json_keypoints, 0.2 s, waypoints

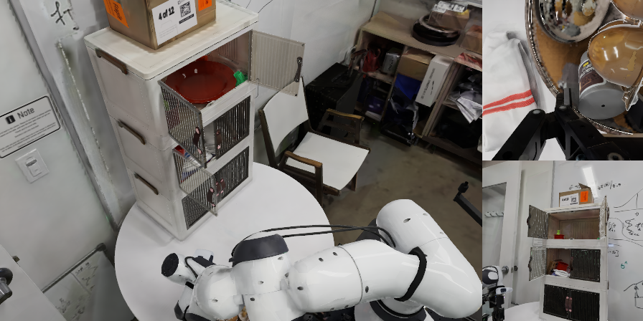R 466 150 74, -16 -46 -87, 30 82 -49, 56. Camera 5 539 1357, 48 -50 -72, -72 -69 0
{"arm": {"points": [484.8, 205.9, 179.1, 454.2, 119.2, 93.0, 476.9, 181.6, 55.8]}}

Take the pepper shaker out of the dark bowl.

{"arm": {"points": [485.3, 207.5, 183.4, 454.3, 121.2, 97.2, 477.0, 183.6, 60.1]}}
